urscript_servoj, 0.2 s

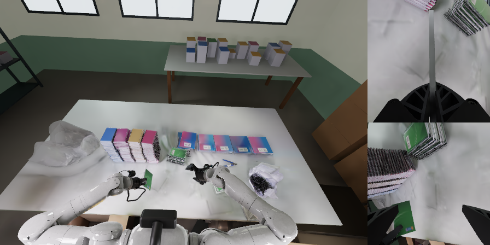R joints 17 -11 -28 -122 173 16 -34, 396 -132 233, 37 60 -71, -37 -60 -71, 89. L joints 60 -6 -43 -131 -145 20 41, 354 169 163, 38 -43 -82, 16 -84 52, 6. Camera -57 -70 1206, 69 0 -72, 3 -100 3
servoj([0.2930, -0.1849, -0.4851, -2.1328, 3.0173, 0.2723, -0.5964]) # right
rq_move(4) # right
servoj([1.0476, -0.0963, -0.7568, -2.2942, -2.5373, 0.3518, 0.7225]) # left
rq_move(238) # left

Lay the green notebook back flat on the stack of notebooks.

servoj([0.2775, -0.2819, -0.4797, -2.1972, 3.0411, 0.1357, -0.5828]) # right
rq_move(0) # right
servoj([1.0002, -0.3223, -0.7498, -2.1764, -2.4324, 0.5480, 0.6570]) # left
rq_move(255) # left
